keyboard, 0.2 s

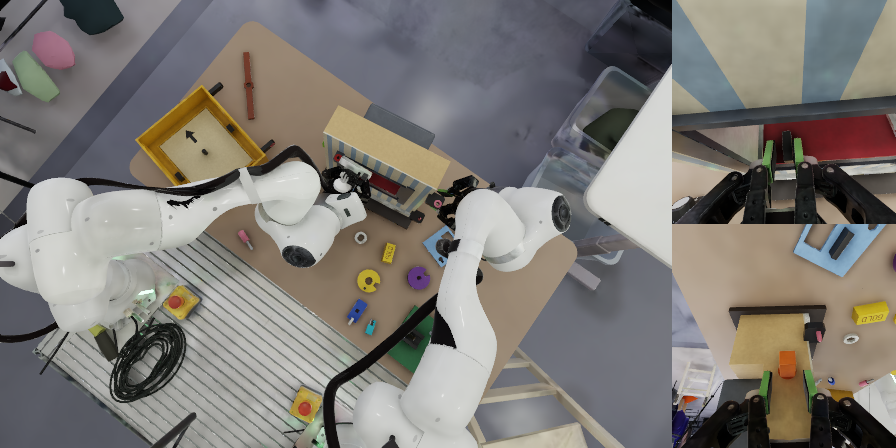R 257 1107 212, -46 85 24, -46 0 -89, 32. L 47 1113 292, 37 62 69, 88 -1 -47, 18. Camera 1267, 0 99 14, 100 0 0

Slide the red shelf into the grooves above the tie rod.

L> z4
